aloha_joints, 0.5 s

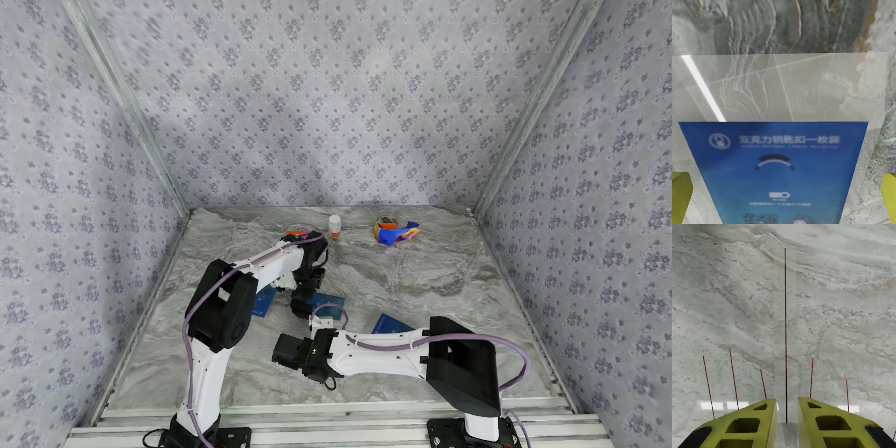R joints 72 112 75 -45 20 69, 175 41 27, 37 0 -93, 2 -100 1, 9. L joints -32 125 94 -58 9 -105, 347 69 16, -6 -15 -99, 97 -26 -2, 92. Camera -76 25 811, 68 -3 -73, -3 -100 1
[-0.551, 2.174, 1.644, -1.008, 0.165, -1.841, 0.99, 1.253, 1.960, 1.315, -0.793, 0.358, 1.206, 0.10]

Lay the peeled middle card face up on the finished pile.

[-0.556, 2.168, 1.868, -1.253, 0.136, -1.793, 1.00, 1.255, 1.946, 1.351, -0.851, 0.360, 1.207, 0.26]
